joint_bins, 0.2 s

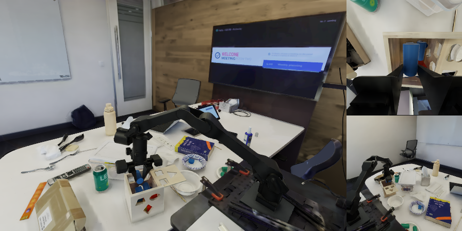R joints 30 149 124 -64 -6 48, 420 262 154, -4 9 -100, -30 -95 -7, 25. Camera -87 566 659, 67 -65 -35, -68 -73 4

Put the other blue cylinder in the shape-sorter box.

128 135 119 144 128 128 59
